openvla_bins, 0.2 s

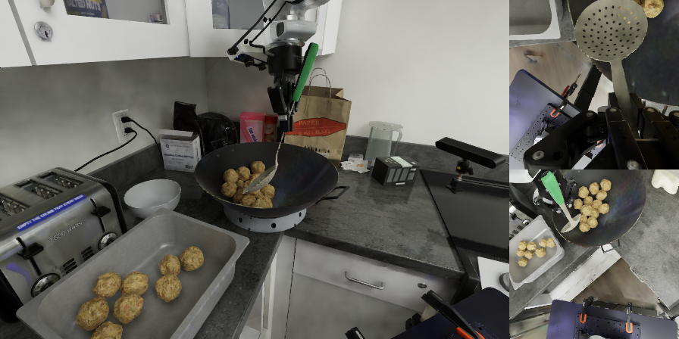R 73 -99 568, 4 98 20, 51 -19 84, 17. Camera 492, 1 -89 -46

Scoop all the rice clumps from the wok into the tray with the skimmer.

140 130 147 139 128 119 0
